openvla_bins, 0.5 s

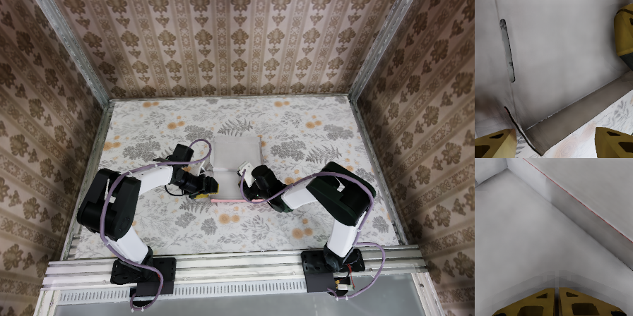R 20 94 1020, -55 -13 82, 70 -61 37, 0. L -96 127 965, 63 42 65, 77 -32 -55, 44. Camera 935, 1 -52 -86

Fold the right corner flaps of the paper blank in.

128 128 128 128 128 128 0 128 128 128 128 128 128 123
